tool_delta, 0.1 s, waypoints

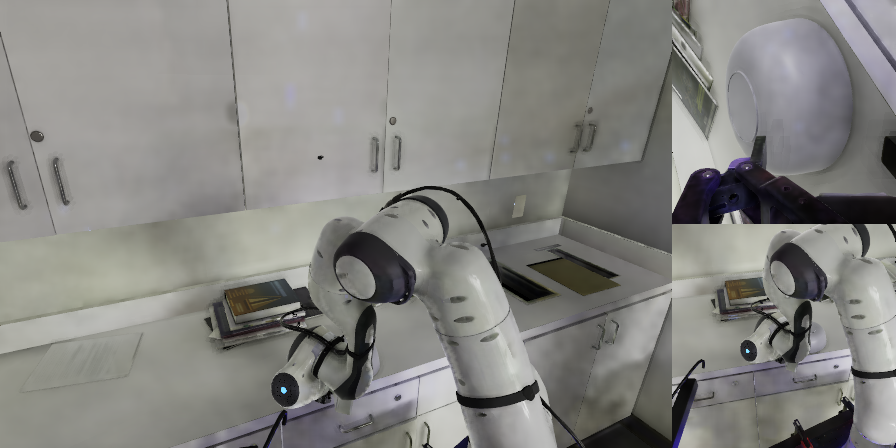R 5 793 894, 33 54 78, -20 84 -50, 87. Camera 837, 0 36 93, 100 0 0

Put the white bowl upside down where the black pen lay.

R501455439503500502500
